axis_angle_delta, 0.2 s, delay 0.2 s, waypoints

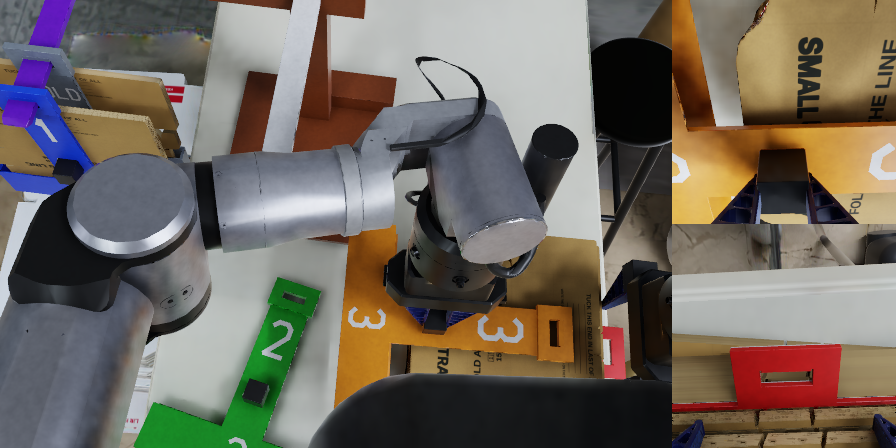R 276 -281 103, 0 9 -100, -100 7 0, 95. L 294 -71 143, -14 -1 -99, -6 -100 2, 26. Camera 121 38 891, 36 1 -93, 3 -100 0

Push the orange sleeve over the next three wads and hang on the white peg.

right position: 0.1 2.8 0.1; rotation: -0.07 0.05 -1.00 0.5; gripper: 9.5
left position: 0.1 -0.2 -0.6; rotation: -0.69 0.72 -0.08 0.6; gripper: 0.9
